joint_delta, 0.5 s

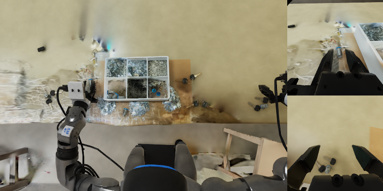R joints -62 -87 51 41 65 37 46, 327 -387 59, 63 12 -77, 19 -98 0, 80. L joints -16 55 16 -18 -62 54 14, 347 258 22, 88 -5 -47, -5 -100 1, 30. Camera 150 6 701, 21 6 -97, 1 -100 -6

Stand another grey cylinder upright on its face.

L516488476515535465478499
